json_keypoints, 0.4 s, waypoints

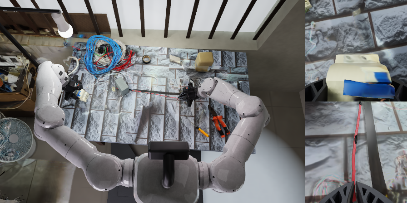R 461 -116 18, 5 61 -79, 100 -8 0, 4. L 429 470 112, -6 -25 -97, -97 23 0, 50. Camera -23 48 1292, 34 1 -94, 3 -100 0
{"right": {"points": [455.2, -189.7, 112.3, 449.5, -115.3, 17.6, 472.9, -117.2, 17.6]}, "left": {"points": [435.7, 500.0, 227.8, 394.8, 478.3, 111.8, 462.6, 462.6, 111.7]}}

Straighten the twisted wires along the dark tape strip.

{"right": {"points": [477.4, -192.1, 110.5, 472.1, -117.8, 15.9, 492.1, -119.1, 15.9]}, "left": {"points": [435.4, 500.2, 228.0, 415.7, 473.4, 111.9, 442.0, 467.6, 112.0]}}
